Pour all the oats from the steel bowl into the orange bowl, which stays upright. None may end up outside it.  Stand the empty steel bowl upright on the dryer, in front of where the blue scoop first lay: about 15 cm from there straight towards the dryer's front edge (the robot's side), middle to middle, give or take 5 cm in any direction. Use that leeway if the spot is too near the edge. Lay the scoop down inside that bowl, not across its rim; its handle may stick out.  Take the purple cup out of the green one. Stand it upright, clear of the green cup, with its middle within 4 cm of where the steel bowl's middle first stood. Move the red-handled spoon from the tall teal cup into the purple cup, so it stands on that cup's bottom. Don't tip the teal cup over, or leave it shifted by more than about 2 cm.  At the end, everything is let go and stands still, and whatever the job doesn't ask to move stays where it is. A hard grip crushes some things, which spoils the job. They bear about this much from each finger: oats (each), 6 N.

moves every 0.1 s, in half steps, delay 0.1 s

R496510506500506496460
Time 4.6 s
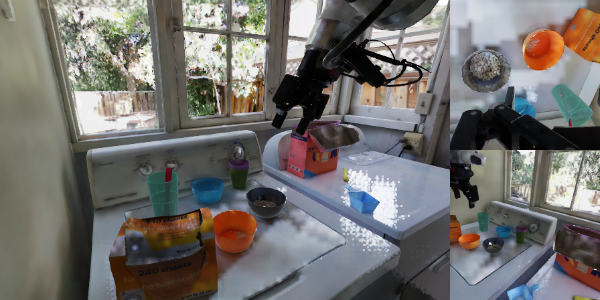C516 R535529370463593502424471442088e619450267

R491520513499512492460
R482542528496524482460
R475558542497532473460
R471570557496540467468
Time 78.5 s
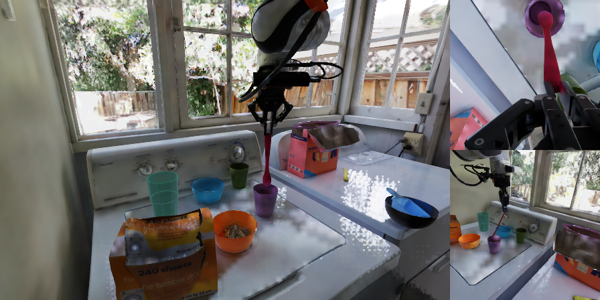C516 R534538415500599513400499506014e593449305

hold
hold
hold
hold
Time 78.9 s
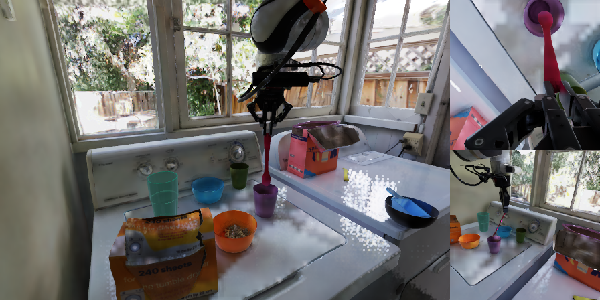C516 R533539416500599513400499506014e592449306

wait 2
R501530497502502499490
R499560498
R499576498504502498490
R499594498
R502600499
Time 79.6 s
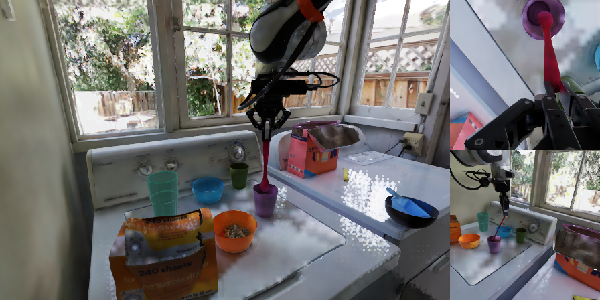C516 R532547416500599513400499506014e591450308

R504578500505500498490
R506568499505500498490
R506558499507500497490
R508548499507498497490
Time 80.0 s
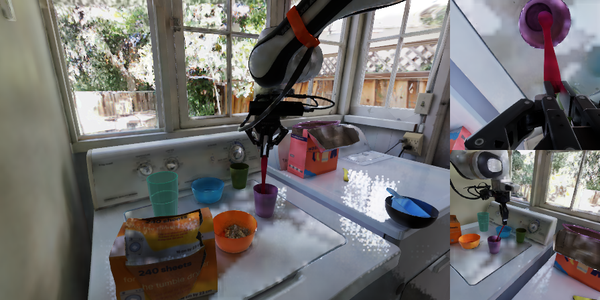C516 R532559416499599512400499507014e590452311

R510542498507498497490
R508526499505498498490
R508514499505500498490
R509506500505500498522
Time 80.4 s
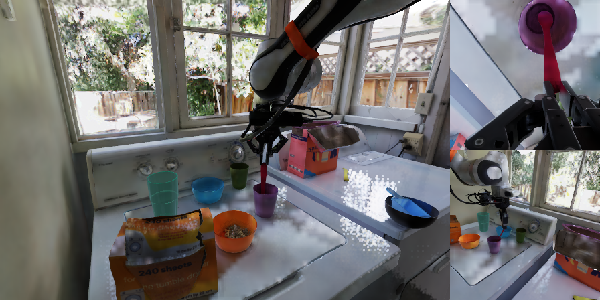C516 R532563416499599512400499506014e589452313

R509502500505500498522
R509502500505500498521
R509502500505500498513
R510502498505500496500
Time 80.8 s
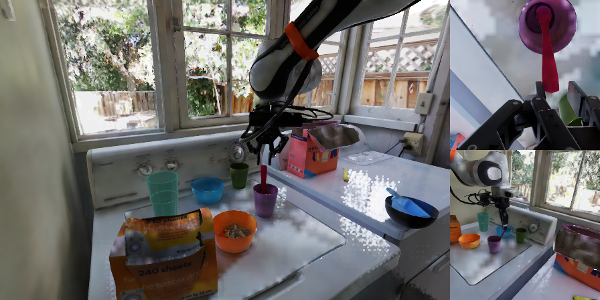C516 R532563416500599513400499506036e589452313

R509502496
R506498495
R503496497
R504494498
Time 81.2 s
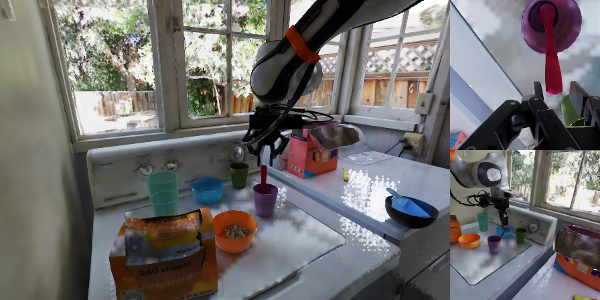C516 R533564416501599515400500506036e589452313

R504494498
R504496498
hold
R500482496500500500540
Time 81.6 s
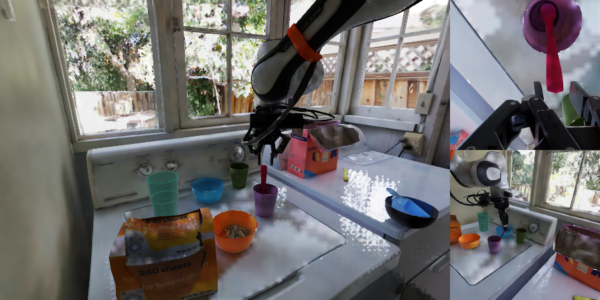C516 R533563416501599515400500507036e589452312

R499464494500498500540
R500436489500500500540
R501412482497500499540
R501404478496500500531
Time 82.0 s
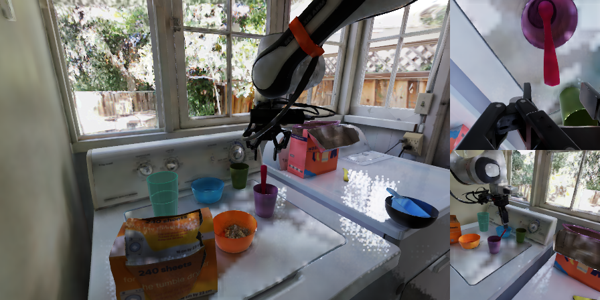C516 R533557416500598517400499506065e591451309

R499402478495500498522
R497432484494500501514
R495464489494500501505
R494488492492500501500
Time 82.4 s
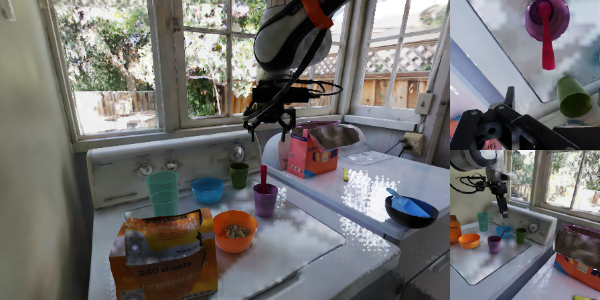C516 R534544414501598519400500507088e593449303

R493502494491498500500
R493504494491498500500
R493504494491498500500
R490502498492498501500
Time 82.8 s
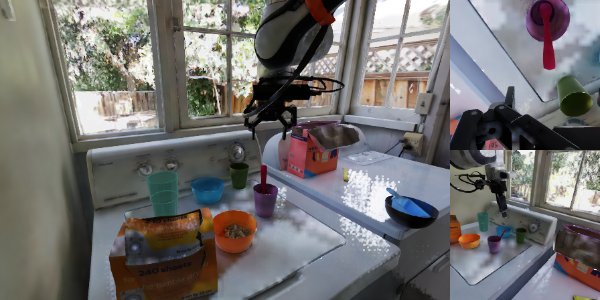C516 R534545413502598518400501507088e593449303

R490500502495498502500
R491500504
R494502505
R497502503
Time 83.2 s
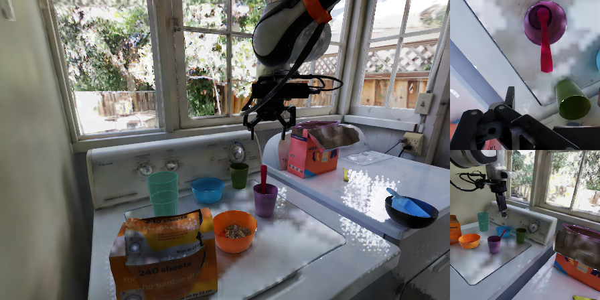C516 R533545413501599515400500506088e593449303

hold
hold
hold
hold
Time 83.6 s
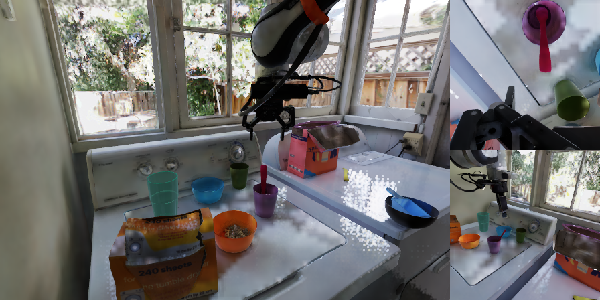C516 R532545413501599515400500506088e593449304

hold
hold
hold
hold
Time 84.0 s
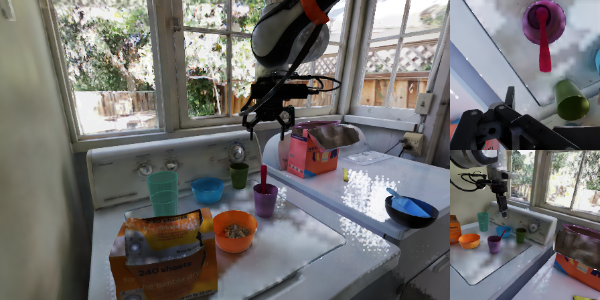C516 R532545413501599515400500506088e593449304

hold
hold
hold
hold
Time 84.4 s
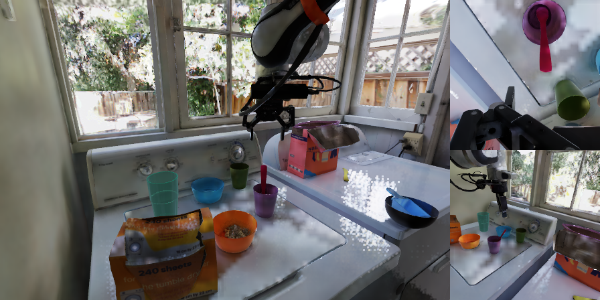C516 R533545413501599515400500506088e593449304

hold
hold
hold
hold
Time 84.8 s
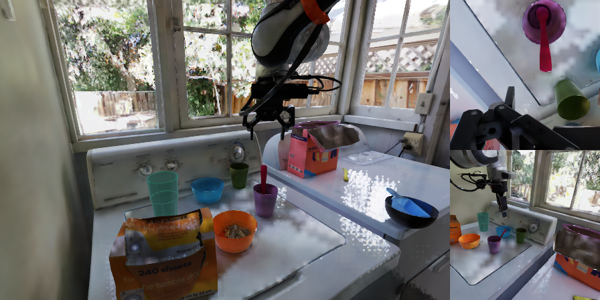C516 R533545413501599515400500506088e593449304

done
